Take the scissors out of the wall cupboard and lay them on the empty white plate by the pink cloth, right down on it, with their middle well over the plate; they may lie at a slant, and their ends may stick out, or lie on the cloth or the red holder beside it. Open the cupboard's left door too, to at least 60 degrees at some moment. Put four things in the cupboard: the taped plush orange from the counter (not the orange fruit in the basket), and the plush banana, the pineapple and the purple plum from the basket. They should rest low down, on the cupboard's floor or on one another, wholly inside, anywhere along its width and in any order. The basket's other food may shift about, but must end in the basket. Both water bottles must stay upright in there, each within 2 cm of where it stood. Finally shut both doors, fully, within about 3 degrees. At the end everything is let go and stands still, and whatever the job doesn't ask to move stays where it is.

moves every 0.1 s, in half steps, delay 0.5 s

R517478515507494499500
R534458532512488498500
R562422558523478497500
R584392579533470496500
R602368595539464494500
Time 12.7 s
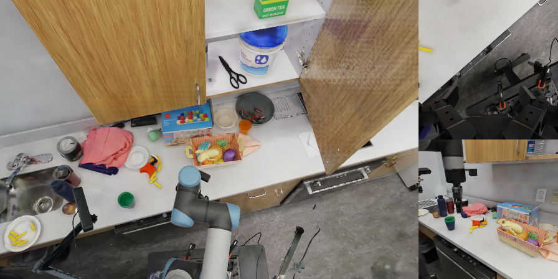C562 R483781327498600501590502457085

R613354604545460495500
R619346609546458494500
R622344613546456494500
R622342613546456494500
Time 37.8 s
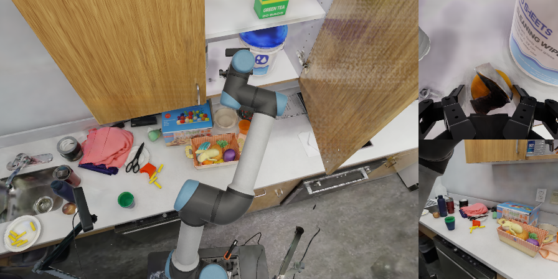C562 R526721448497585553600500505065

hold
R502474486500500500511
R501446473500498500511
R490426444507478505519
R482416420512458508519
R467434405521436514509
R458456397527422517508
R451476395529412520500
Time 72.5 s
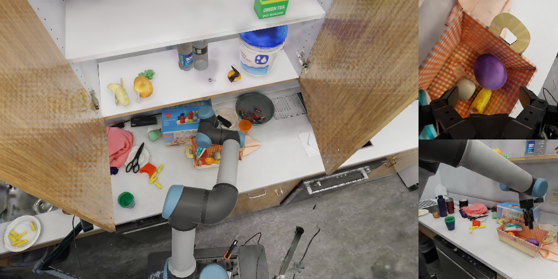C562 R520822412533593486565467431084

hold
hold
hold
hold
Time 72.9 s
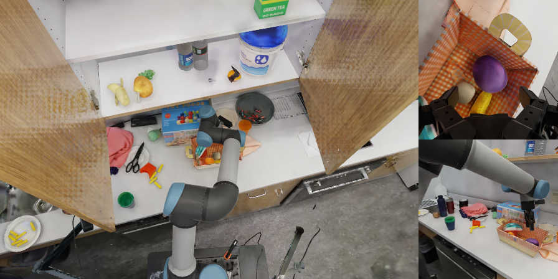C562 R521824412533593484563466430084

R504518489501490502500
R509540480501478502500
R520568476501478502500
R530590476500482500500
R536604478500488500500
R542612479500494500500
R537602483
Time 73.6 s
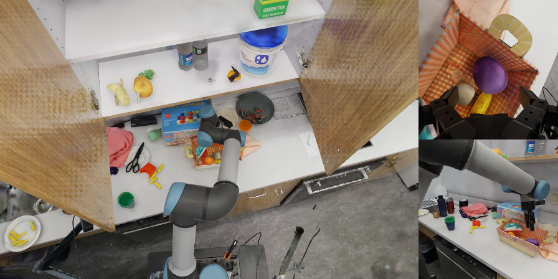C562 R522825412533593484564465431084

R531588485
R521562488
R514540492
R506520495500500500460
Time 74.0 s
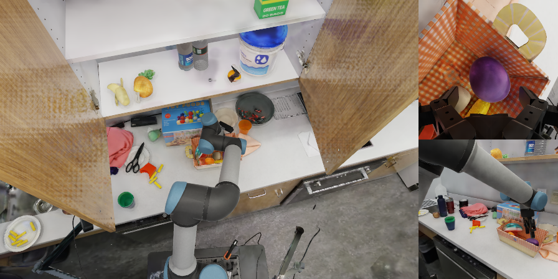C562 R525835410534593487569466436084

R502508496500500500460
R499502498500500500460
R499498498500500500460
R499498498500500500460
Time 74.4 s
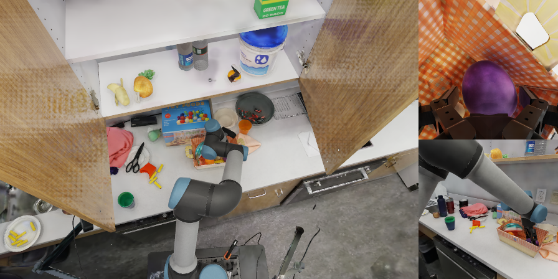C562 R529845408534593488570466437084

R499498498500498500460
R499498498500498500460
R499498498500500500460
hold
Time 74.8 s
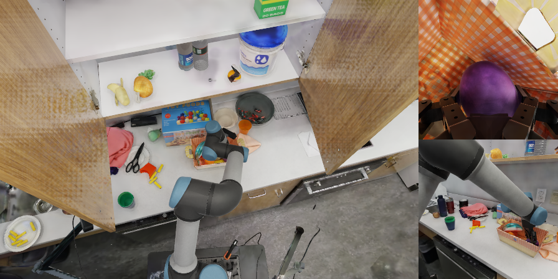C562 R530847408534593488570466437065

hold
hold
hold
hold
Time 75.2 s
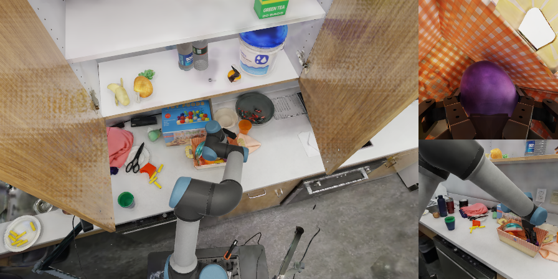C562 R530847408534593488570466437062

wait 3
R490472503
R482446507
R476402509507494502490
R473368511517490505490
R476334509534478511490
R479312506552470517490
R469300497556458519490
R457296488558452518490
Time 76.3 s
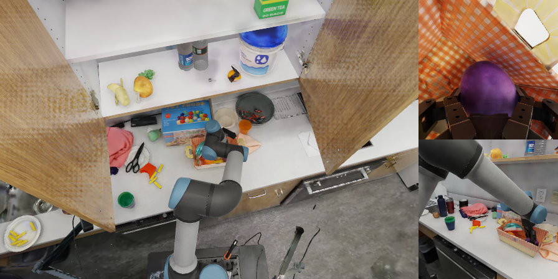C562 R529844407534593487570466437062

R437298479548448512490
R420302474540444509490
R411304472532446505490
R406304473525448503490
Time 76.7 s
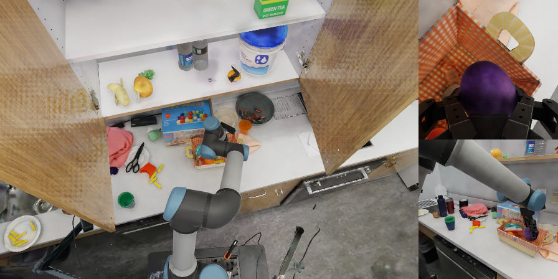C562 R526826409531595501575476439062

R406304476521452501490
R407302480518456501490
R411298485516460500490
R415296487516464500490
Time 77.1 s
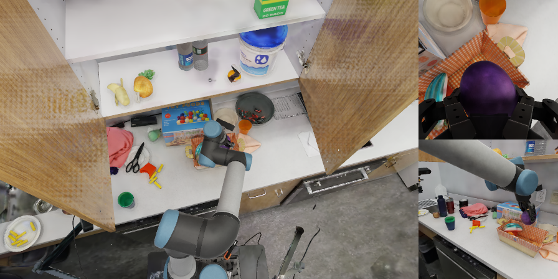C562 R519801407522594527588493453062

R418292491514468502490
R423290493513470500490
R425290496511472501490
R428288499510474500490
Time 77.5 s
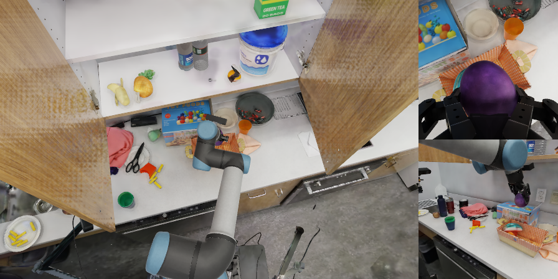C562 R508778404514591539596498471062

R428288507510478500490
R428290509508478501490
R419300530508480501490
R410310547508480501490
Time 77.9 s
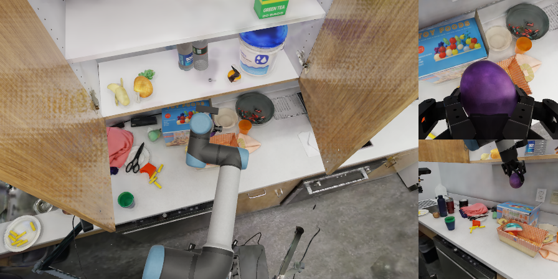C562 R498753403508588546599499484062

R394344578508480501490
R382374605508480501490
R377428630506482501490
R376472649506484501490
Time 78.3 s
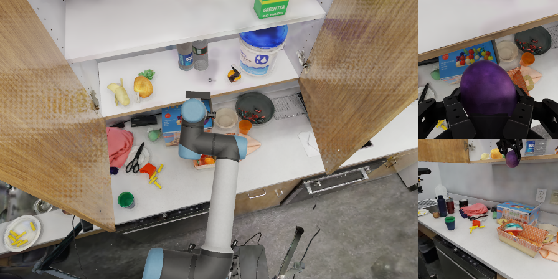C562 R490728403503586550600500494062

R398524644503488500490
R417564633503492500490
R445580601
R467584573
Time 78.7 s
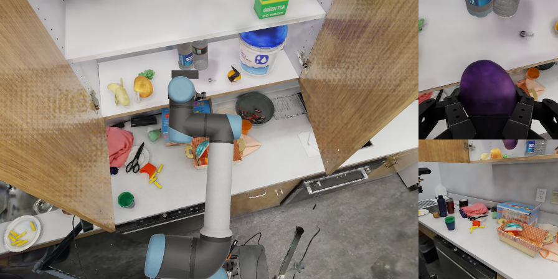C562 R478707411499585553600500502062

R481564546
R491546528
R495530517500500500523
R498520510499500498523
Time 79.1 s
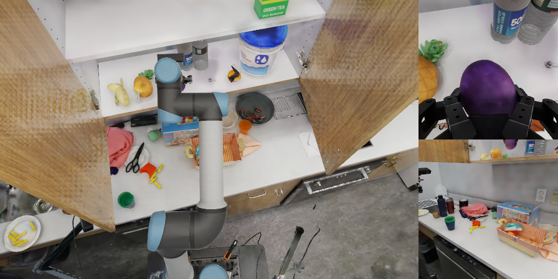C562 R465707428496584555600500508062

R498514507499500498523
R498510507499500498523
R498508507500500500517
R498506504
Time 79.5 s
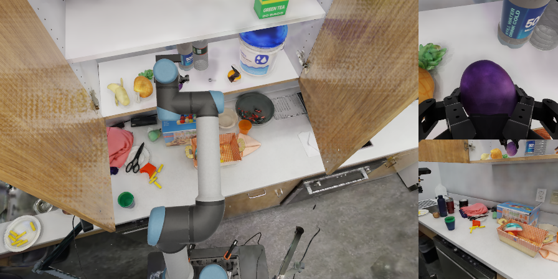C562 R462714434495583555600500508062

hold
hold
hold
hold
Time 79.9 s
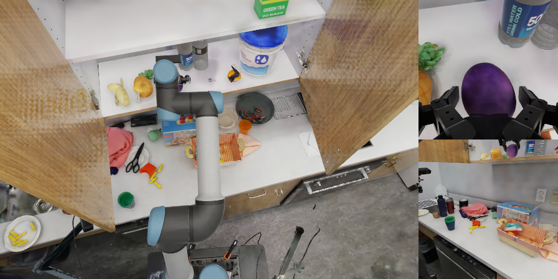C562 R462715434496583555600500508084

hold
hold
R502496499
R502496499
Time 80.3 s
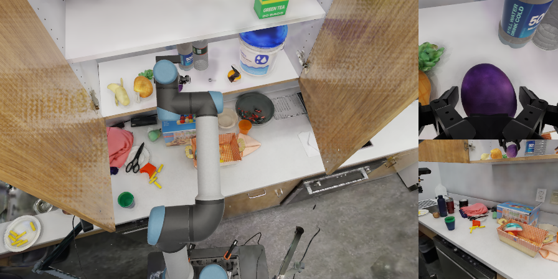C562 R462716435496583555600500508084

R502496499
R502496499
R502496499
R502496499
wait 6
R502474483
R504448466
R503418433
R504394407
R497402366504502499492
R492416334507504499492
R484438308513504500484
R478456291513506500484
R476468283516506500484
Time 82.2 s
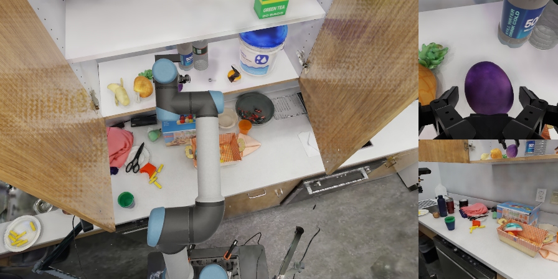C562 R462711431495583555600500508084

R475476278516506500484
R474478277516508500484
R473480275516508500485
R473480275516508500484
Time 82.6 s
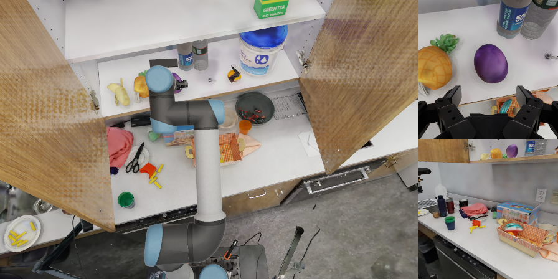C562 R462699413496582558600500507076

R473480275516508500485
R474480277516508500484
R474480277516506500484
R477480277516506500484
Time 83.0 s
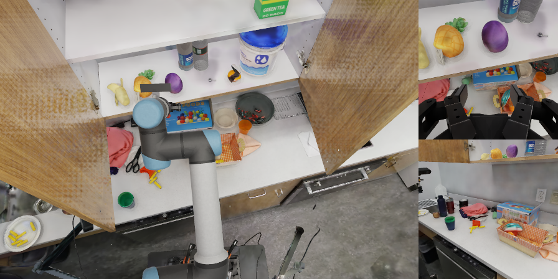C562 R459695386498577563600499504060

R477480277516506500485
R477480277516508500484
R477480277516508500485
R477480277517508499484
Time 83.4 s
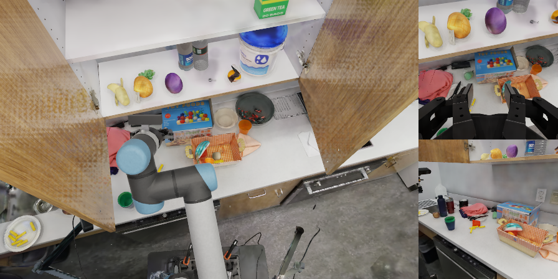C562 R456692359500573568600499500045

R475478278517508499484
R465478281517506499485
R452476284517506499485
R425476296516504500488
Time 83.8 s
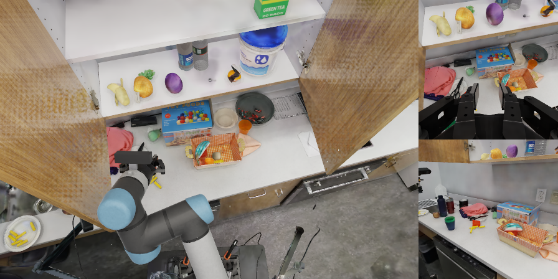C562 R453689332502568573600500497029

R398476307516504500489
R364480332514502499493
R338484353512500498494
R318490395509500498500
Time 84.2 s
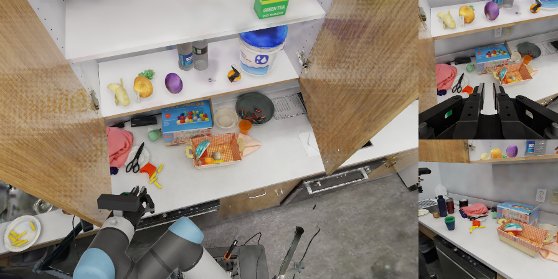C562 R449686304506564577600500493013

R307496432
R337502495
R370504549
R422506581
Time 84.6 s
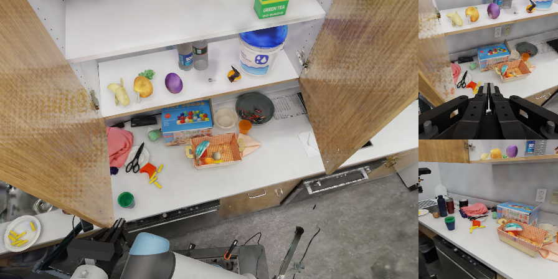C562 R438683282507560580600500491002

R463504597
R486504578
R497504554
R498504530
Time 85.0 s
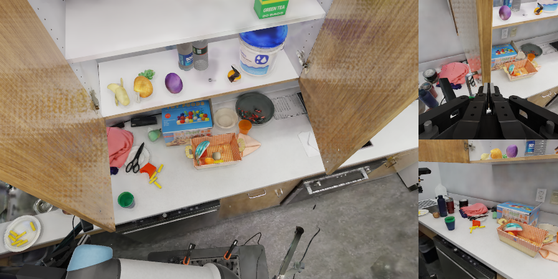C562 R418682273508558581600500491001

R498504514
R498504507
R497504503
R497504500
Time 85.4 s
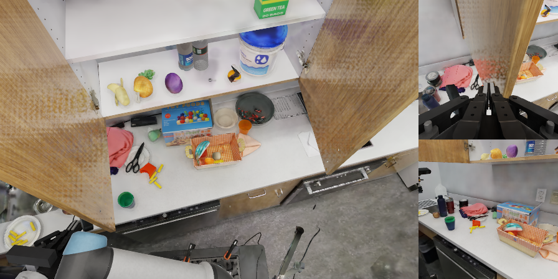C562 R411682283508557582600500491001

hold
hold
hold
hold
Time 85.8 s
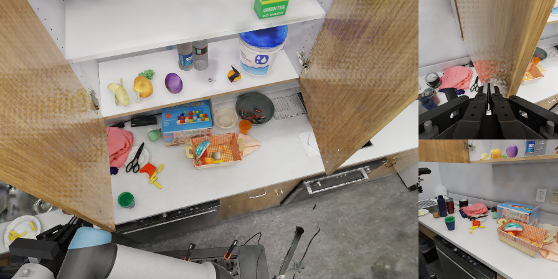C562 R411682286508557582600500491001

R518500503
R536500510
R559500522500504500499
R579500531500506500499
R600498548500512500499
R616498558501514502499
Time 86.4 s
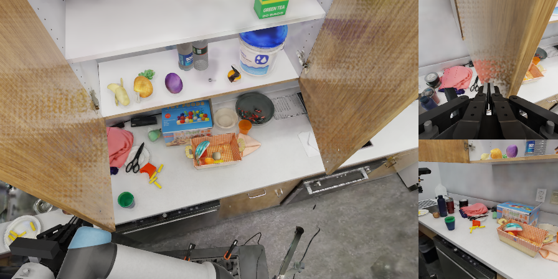C562 R411683286508557582600500491001

R634498577501518502499
R648498591501520502499
R655498609500522500499
R659498621500522500499
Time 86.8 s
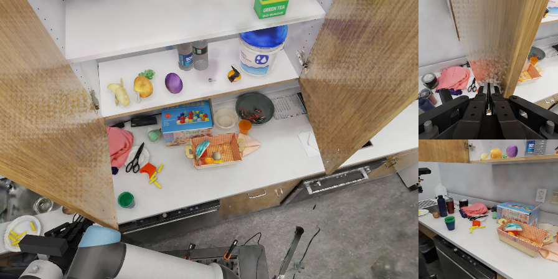C562 R417683288509557581599499490001

R655500632500522500499
R650498641500520500499
R642498650500512500499
R636498655502506499499
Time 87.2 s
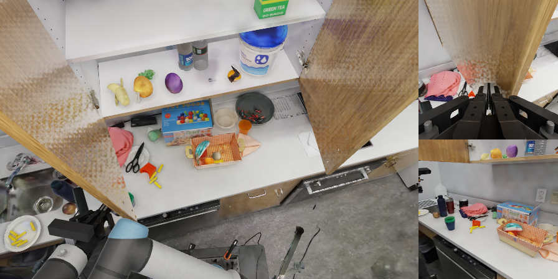C562 R432683296514557581599500483001

R626496663503496500499
R618496669503490500499
R611494675504484499499
R604494680504482499499
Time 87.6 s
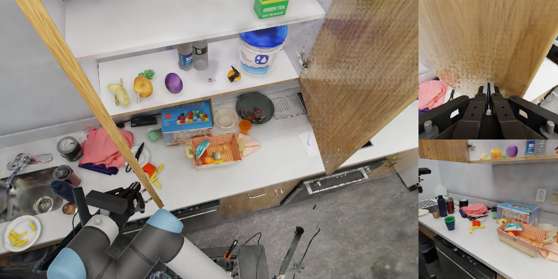C562 R450683312521558579597500474001

R599494683503480497499
R594494686503478497499
R585496688502474499499
R578496689502472499499
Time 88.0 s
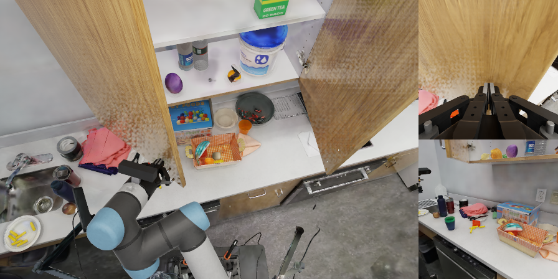C562 R465683332521559578597500474001

R566496683502470499499
R554496678502468499499
R548496664502470499499
R545496654502470499499
